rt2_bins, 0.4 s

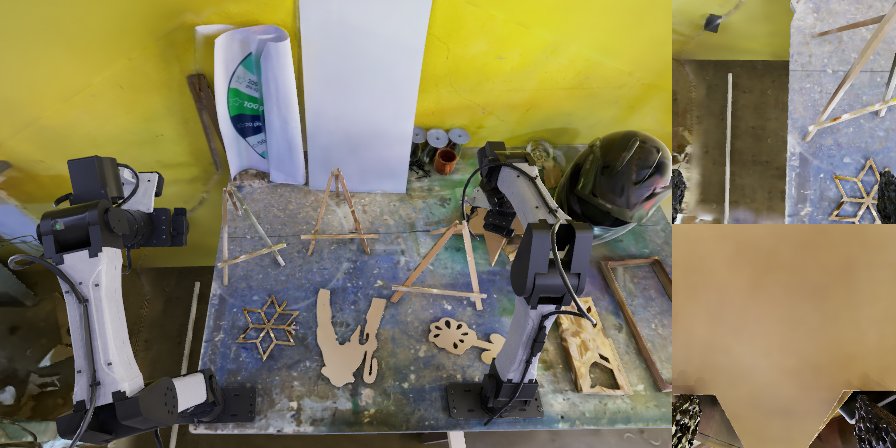R 394 -412 106, -2 -53 -85, 81 -51 29, 78. L 276 358 312, 50 1 -87, 0 -100 -1, 94. Camera -101 25 955, 51 0 -86, -2 -100 -1

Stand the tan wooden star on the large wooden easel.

0 124 127 127 129 132 128 41 128 128 128 128 128 128 0
